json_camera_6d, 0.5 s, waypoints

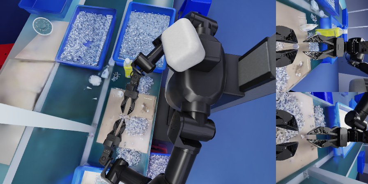R -81 135 930, -30 93 22, -94 -33 11, 28. L -102 184 913, 33 -76 56, 94 33 -11, 13. Camera 1047, 0 -30 -95
{"right": {"position": [-0.081, 0.135, 0.930], "rotation": [-0.173, 0.173, -0.970, -0.937, -0.331, 0.108], "gripper": 0.028}, "left": {"position": [-0.102, 0.184, 0.913], "rotation": [0.102, -0.556, -0.825, 0.938, 0.329, -0.106], "gripper": 0.013}}

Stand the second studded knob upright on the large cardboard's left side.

{"right": {"position": [0.033, 0.006, 1.016], "rotation": [-0.195, 0.536, -0.821, -0.966, -0.252, 0.065], "gripper": 0.027}, "left": {"position": [-0.102, 0.184, 0.913], "rotation": [0.103, -0.556, -0.825, 0.938, 0.330, -0.105], "gripper": 0.000}}
